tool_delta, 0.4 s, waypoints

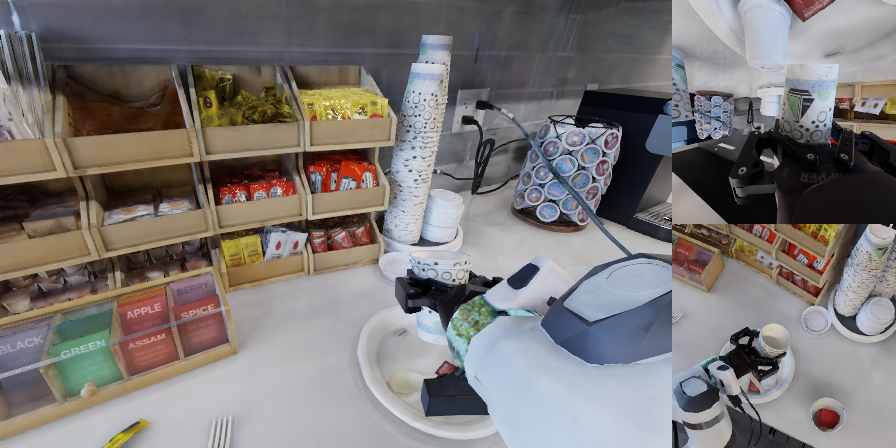R 160 299 394, 0 31 95, -100 2 0, 82. Camera 416, 1 48 88, 100 -2 0

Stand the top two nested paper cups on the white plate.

R514505514498485501501
